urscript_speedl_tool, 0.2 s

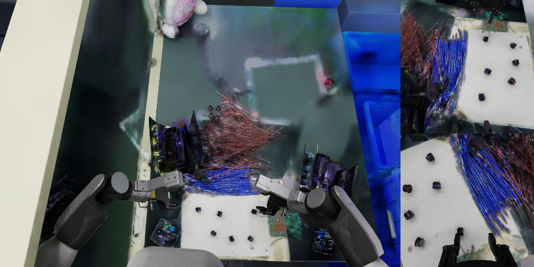R 228 1101 240, -44 87 20, 43 0 90, 45. L -63 1090 250, 61 79 9, 15 0 -99, 44. Camera 1195, 2 92 40, 100 -2 0

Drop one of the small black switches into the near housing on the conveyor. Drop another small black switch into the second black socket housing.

speedl(in_tool([-0.028, -0.033, 0.014, 0.12, -0.10, -0.25]), a=5) # right
rq_move(96) # right
speedl(in_tool([0.015, 0.045, 0.071, -0.16, -0.09, 0.21]), a=5) # left
rq_move(97) # left
